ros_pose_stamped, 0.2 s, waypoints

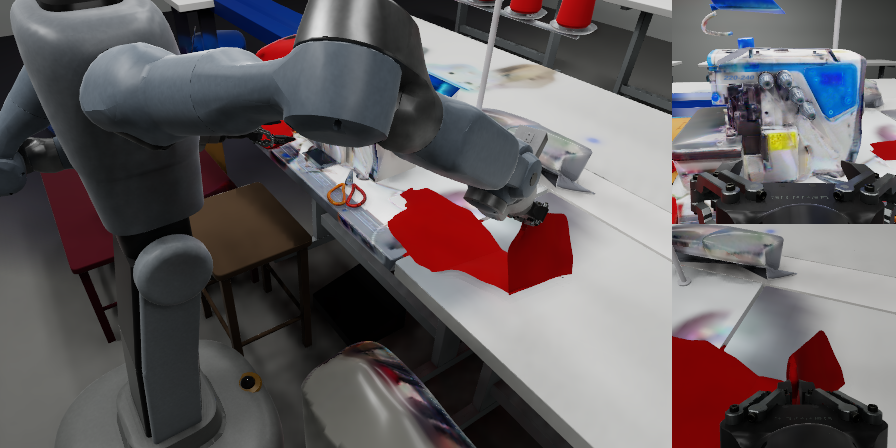R 593 -412 174, 66 21 -72, 32 -95 2, 9. L 419 220 134, 96 -11 -25, -12 -99 -1, 103. Camera -109 -857 751, 42 67 -61, 85 -53 0
right_pose: {position: {x: 0.5926, y: -0.4123, z: 0.1744}, orientation: {x: -0.915, y: -0.154, z: -0.370, w: 0.053}}
right_gripper: {position: 0.0086}
left_pose: {position: {x: 0.4192, y: 0.2197, z: 0.1338}, orientation: {x: 0.788, y: -0.048, z: 0.613, w: 0.034}}
left_gripper: {position: 0.1032}

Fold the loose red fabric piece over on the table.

right_pose: {position: {x: 0.5894, y: -0.4228, z: 0.2178}, orientation: {x: -0.906, y: -0.089, z: -0.411, w: 0.037}}
right_gripper: {position: 0.0000}
